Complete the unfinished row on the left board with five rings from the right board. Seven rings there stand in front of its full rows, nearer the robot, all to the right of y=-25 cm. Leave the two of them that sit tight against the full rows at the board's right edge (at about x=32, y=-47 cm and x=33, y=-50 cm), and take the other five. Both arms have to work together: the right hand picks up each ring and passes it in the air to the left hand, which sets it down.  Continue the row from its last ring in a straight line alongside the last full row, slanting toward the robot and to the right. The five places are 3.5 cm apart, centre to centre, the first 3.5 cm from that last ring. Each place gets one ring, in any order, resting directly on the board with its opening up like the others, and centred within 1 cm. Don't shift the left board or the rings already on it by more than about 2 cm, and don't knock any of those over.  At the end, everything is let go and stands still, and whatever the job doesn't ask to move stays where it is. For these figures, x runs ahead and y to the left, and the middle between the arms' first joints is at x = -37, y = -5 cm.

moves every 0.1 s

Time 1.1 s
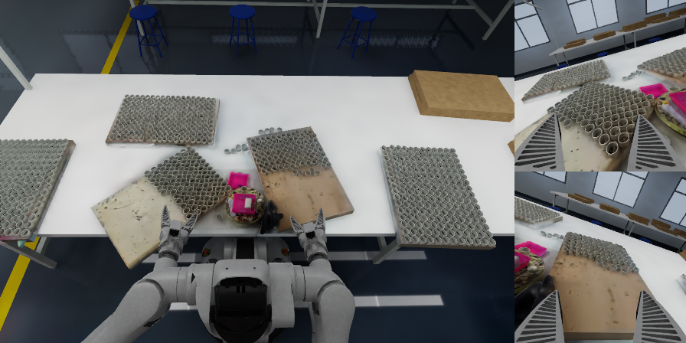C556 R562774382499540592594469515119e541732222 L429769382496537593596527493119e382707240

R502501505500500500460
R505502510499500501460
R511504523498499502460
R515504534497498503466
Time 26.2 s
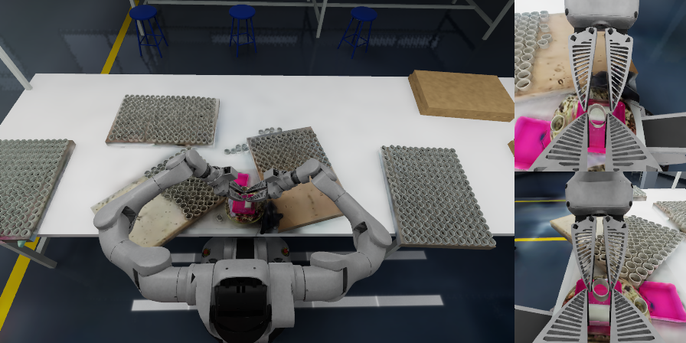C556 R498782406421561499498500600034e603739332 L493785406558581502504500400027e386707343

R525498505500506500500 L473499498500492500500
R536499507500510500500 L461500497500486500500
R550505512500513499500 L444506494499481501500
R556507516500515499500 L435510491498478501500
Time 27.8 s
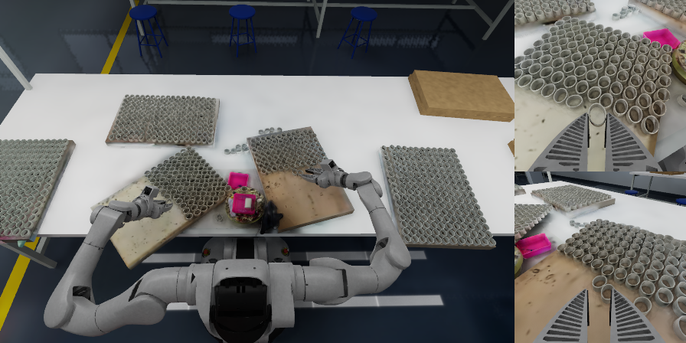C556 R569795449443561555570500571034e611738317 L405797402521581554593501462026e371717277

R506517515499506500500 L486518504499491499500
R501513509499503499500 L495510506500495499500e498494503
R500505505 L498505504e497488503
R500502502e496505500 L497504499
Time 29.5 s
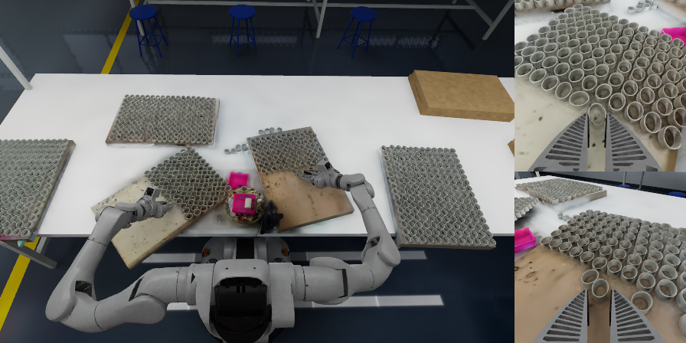C556 R568804453447563557573501568034e606743321 L405805407519581555595499469026e371716282

R497499505 L499504506
R498498504502500500495 L500503503
R499499504501500500495 L500499504
R499499502501500500494 L499498503501500500514
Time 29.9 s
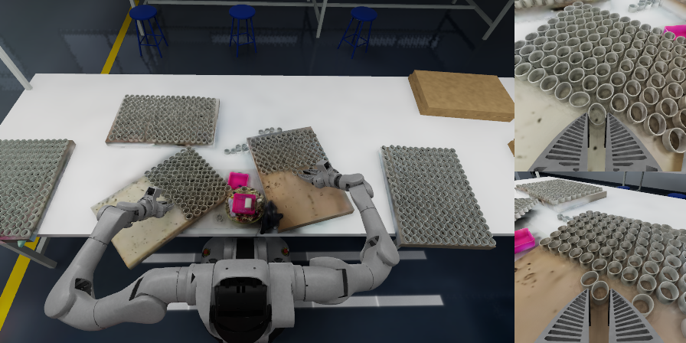C556 R568804454446562557573500568028e605744321 L405806407518582555595500469028e370715284

R500499502501500500494 L500498502501500500507
R500498502501500500494
R500498502501500500494 L499499501
R500499502500500500495 L499499501
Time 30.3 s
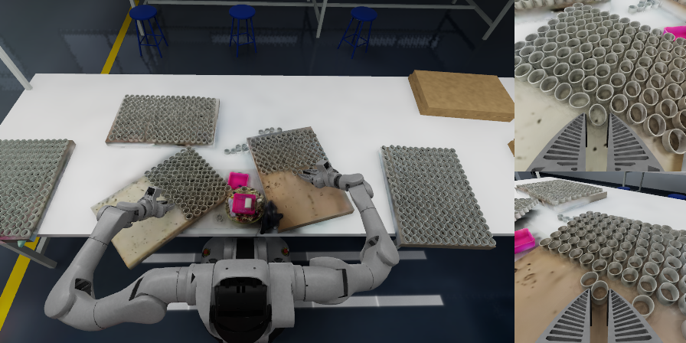C556 R568804454446562558573500568025e605744321 L405806408518581555595500469034e370715283

R500499501500500500495
R500499501500500500507
hold
R500495499 L499496498
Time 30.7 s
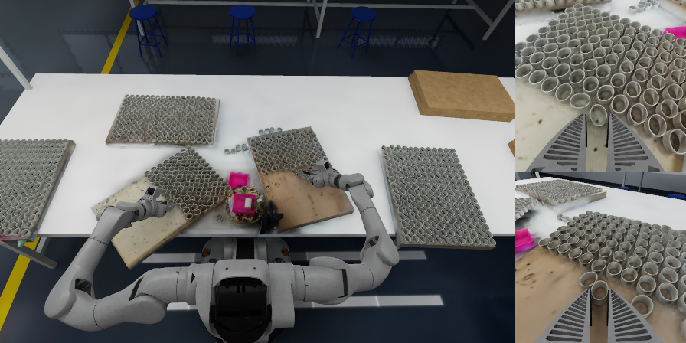C556 R568804454446562558573500568025e606743321 L404805408518581556595500469034e370715283

R501490498 L498492495
R501479493500497500500 L503485487499504500500
R500473488499495501500 L509479482499508500500e497481490
R485471476499490501500 L530479483498516501500e496474501
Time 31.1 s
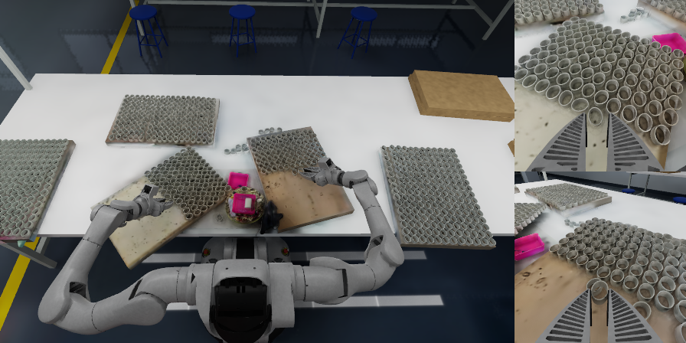C556 R566795451443561554569500572025e609740320 L407797405523580555592500461034e370710281

R470471467500487500500 L549483485498521501500
R458478460500484500500 L561481494499524500504
R452486456499483500500 L566482498500525500500
R448488457499483500500 L567483503501525501500
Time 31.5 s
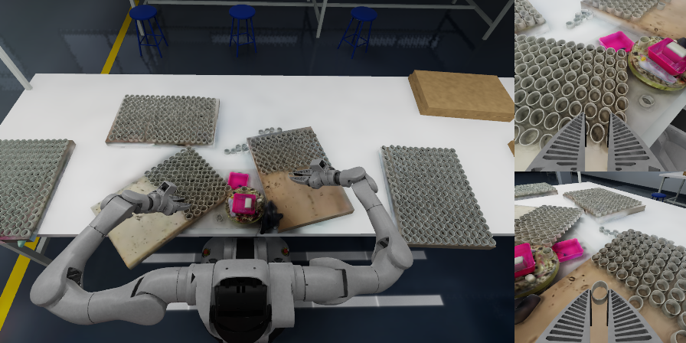C556 R550786436433561541552499586025e613736317 L432791401539581543575499434036e369700290

R446489458499483500500e498504498 L567483505501525501500
R444493458499483500500e494508502 L565484508502525501500e504507553
R442495460499483500500 L574473517504528500500e506541559
R441497462499482500500 L591467521505533499500e514552575
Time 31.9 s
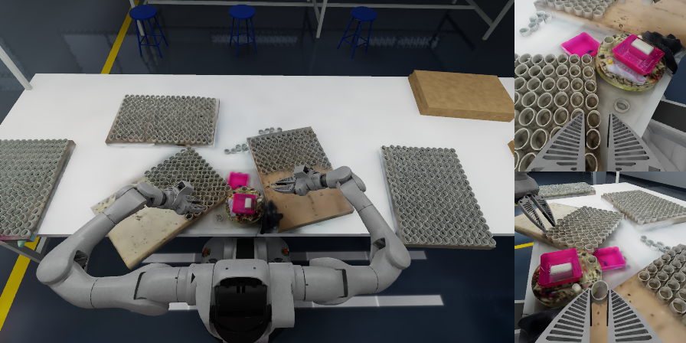C556 R528784419425562523529501596025e611738318 L447794399547583531559497419036e371699304

R441493468501483500500 L610465521505539499500e525550592
R443493475501483501500 L619465520505542499500e536538603
R445495479500483501500 L619465519505544499500e546523608
R454494489501486501500 L602468518506539500500e547507596
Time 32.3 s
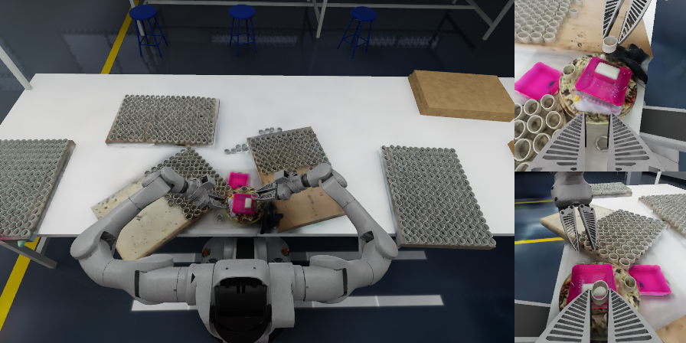C556 R506784407422562504506501600025e605741326 L476792401557581511525495403036e377712325

R462493495502489501500 L581471516506532501500e544495577
R475495499501494500500e492496517 L548475516505517500500e528490544
R483496501501497500500e498493512 L523486510503506499500
R494495504 L508495504
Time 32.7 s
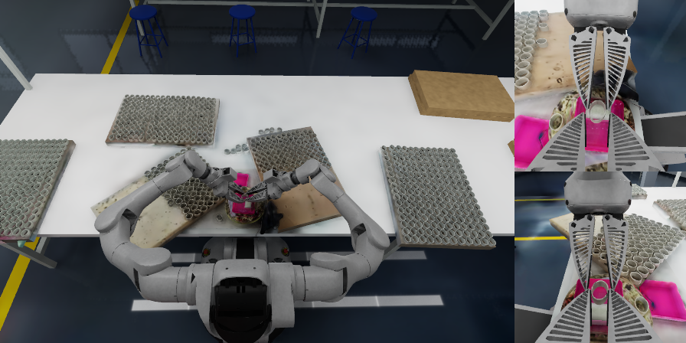C556 R497783406422562499498500600025e600741332 L493785405559581502503500400036e387711343

R498496502 L502499502
hold
hold
hold
L499499501
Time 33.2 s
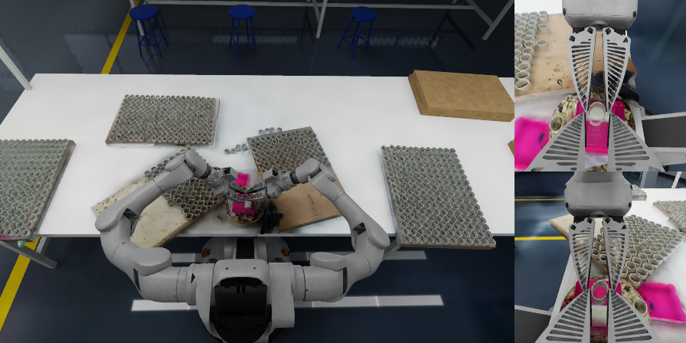C556 R497783406421562499498500600025e600741332 L494785406559581502503500400036e387711343

L500499501
L501499501500500500495
L501500500500500500495
Re505493502 L500500500500500500494e499492502
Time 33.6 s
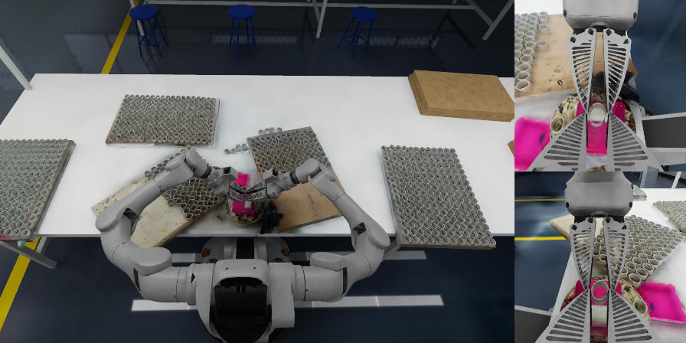C556 R497783406421562498498500600025e601741333 L494785405559581501502500400031e388710344

Re505493502 L500500500500500500494e499492502
R502498503 L499496503500499500495
L499498501500499500494
R500502499499500500514 L500501499499500500495
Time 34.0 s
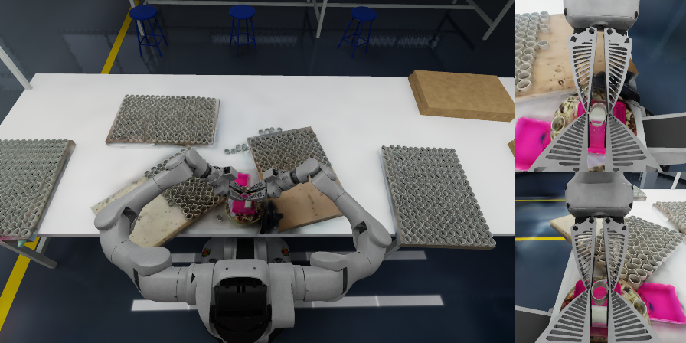C556 R497782407421562499498500600027e602739333 L494785406559581502503500400026e387709344

R500502500499500500510 L500501499499500500494
R500501499500500500506 L500500499500500500507
hold
hold
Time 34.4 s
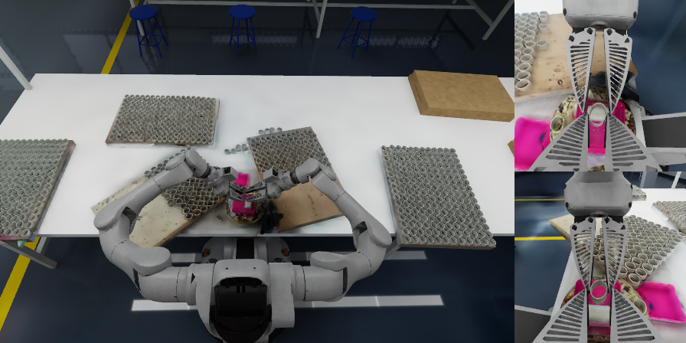C556 R497783407421562499498500600034e602739333 L494785406559581502503500400026e387708344

hold
R505500500500501500500 L495500500500499500500
R510500501500502500500 L489499500500498500500
R523500504500509500500 L475499499500491500500
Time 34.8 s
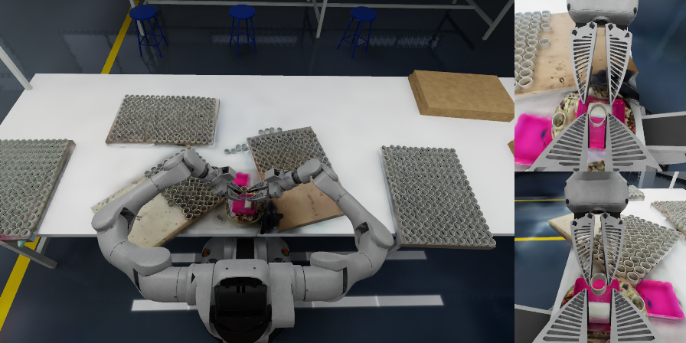C556 R499781408421561502501499600034e604738330 L491784406559581504506500400026e385707341

R533500506500515500500 L464500497500484500500
R547507509498521499500 L448506491499478501500
R553512513497524499500 L439510487498475502500
R556516516497526498500 L433516483497474502500
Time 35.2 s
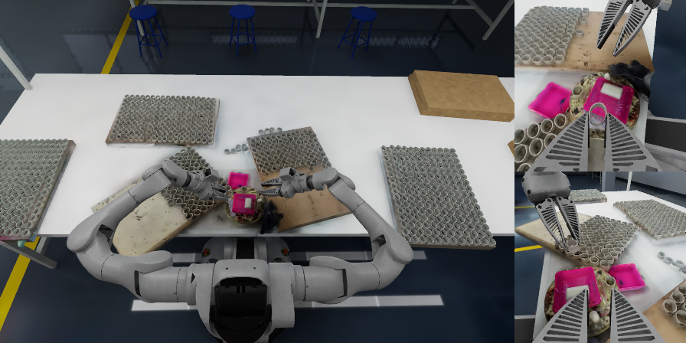C556 R516779416424559526531498595034e614733318 L473780406556579523536501407026e375704323

R554519517497526498500 L433519481497474502500
R552521519497525498500e508499469 L433522479497474503500
R550521521497525498500e499512474 L433523479497474503500e492507436
R544526519496525500500 L432529472495471501500e494546433
